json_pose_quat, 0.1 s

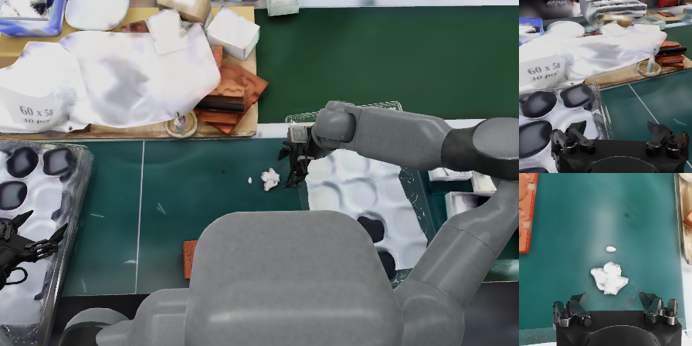R 440 -90 43, -3 34 -94, 100 8 0, 79. L 293 452 172, 76 -31 -56, -37 -93 2, 89. Camera 14 -11 1239, 34 -2 -94, -2 -100 1
{"right": {"position": [0.440, -0.090, 0.043], "rotation": [0.128, -0.667, -0.725, -0.119], "gripper": 0.079}, "left": {"position": [0.293, 0.452, 0.172], "rotation": [0.097, 0.870, -0.161, 0.456], "gripper": 0.089}}

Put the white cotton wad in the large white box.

{"right": {"position": [0.435, -0.070, 0.029], "rotation": [0.130, -0.665, -0.726, -0.118], "gripper": 0.080}}
